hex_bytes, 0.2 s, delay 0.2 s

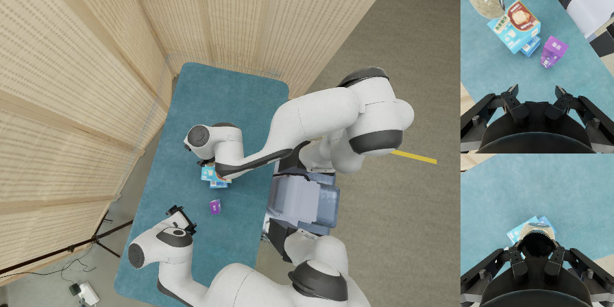R -95 869 156, 1 100 0, 58 0 82, 62. L -193 881 -120, 23 95 19, 65 0 -76, 83. Camera 1092, 0 98 19, 100 0 0

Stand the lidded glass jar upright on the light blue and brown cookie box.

7907988EB819806854BD380080080080080080003A
